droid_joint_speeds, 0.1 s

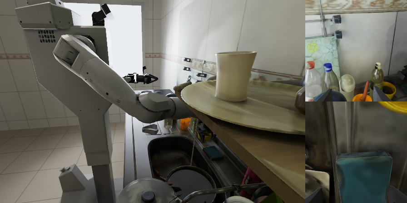R joints -55 -32 69 62 23 -25 71, 709 -221 244, 9 -4 -100, 100 4 9, 67. L joints -26 20 1 -141 19 22 2, 448 185 551, 95 -31 1, -31 -95 -1, 43. Camera 260 -955 784, 13 93 -34, 99 -14 0

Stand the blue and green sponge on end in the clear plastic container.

[0.00, -0.03, 0.15, 0.15, 0.33, -0.30, -0.29, 0.00, 0.00, 0.00, 0.00, 0.00, 0.00, 0.00, 0.00, 0.51]
